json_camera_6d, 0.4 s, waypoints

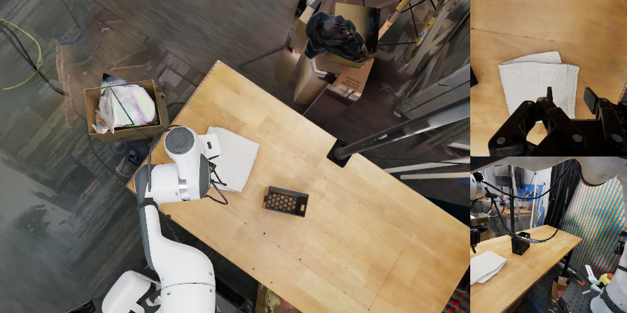R -122 22 1144, 1 17 99, -89 -45 9, 52. Camera 1304, 0 -12 -99
{"arm": {"position": [-0.122, 0.022, 1.144], "rotation": [-0.462, 0.875, -0.146, -0.887, -0.453, 0.091], "gripper": 0.052}}

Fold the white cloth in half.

{"arm": {"position": [-0.134, -0.037, 1.224], "rotation": [-0.426, 0.897, -0.115, -0.905, -0.424, 0.044], "gripper": 0.053}}
